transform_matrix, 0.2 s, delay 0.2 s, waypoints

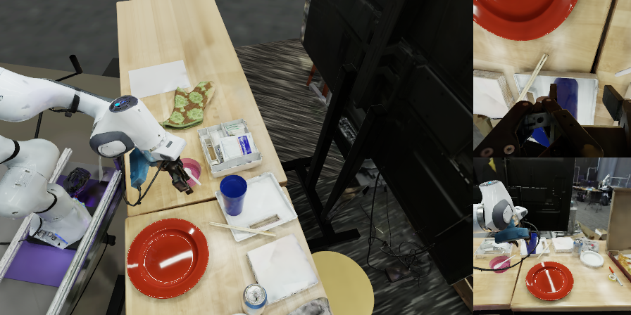R 453 89 174, 37 -5 -93, -43 88 -21, 56. Camera 691 -419 1035, -10 59 -80, 99 16 0
matrix: -0.824 -0.426 0.373 0.453 -0.475 0.879 -0.045 0.089 -0.309 -0.214 -0.927 0.174; gripper: 0.056

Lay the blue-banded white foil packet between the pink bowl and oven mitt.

matrix: -0.765 -0.472 0.439 0.445 -0.564 0.819 -0.103 0.147 -0.311 -0.327 -0.892 0.175; gripper: 0.044
